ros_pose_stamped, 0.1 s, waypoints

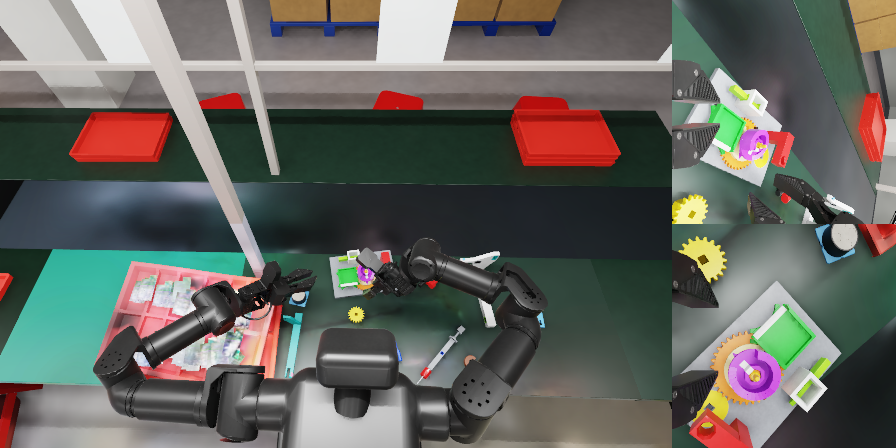R 421 -73 115, 26 26 -93, 80 -60 6, 61. L 421 137 174, 55 -65 -53, -77 -64 0, 19. Camera -89 12 1319, 53 3 -85, 3 -100 -2
right_pose: {position: {x: 0.4209, y: -0.0730, z: 0.1155}, orientation: {x: -0.876, y: -0.446, z: -0.177, w: 0.058}}
right_gripper: {position: 0.0611}
left_pose: {position: {x: 0.4213, y: 0.1369, z: 0.1740}, orientation: {x: 0.792, y: -0.371, z: 0.440, w: 0.204}}
left_gripper: {position: 0.0192}

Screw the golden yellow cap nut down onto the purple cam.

right_pose: {position: {x: 0.3854, y: -0.0748, z: 0.1189}, orientation: {x: -0.849, y: -0.507, z: -0.140, w: 0.047}}
right_gripper: {position: 0.0541}
left_pose: {position: {x: 0.4216, y: 0.1371, z: 0.1740}, orientation: {x: 0.792, y: -0.371, z: 0.440, w: 0.204}}
left_gripper: {position: 0.0196}
